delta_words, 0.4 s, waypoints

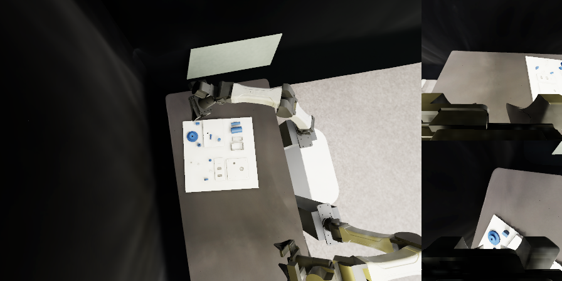R -83 941 263, -60 79 -12, 69 58 43, 41. L 258 835 -322, -73 67 -13, -19 -2 98, 73. Camera 1058, -1 99 16, 100 1 0

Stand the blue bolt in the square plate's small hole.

R right 25 up 8 near 35 tipnear 10 cw 6 tipright 9 close 1 L right 0 tipaway 0
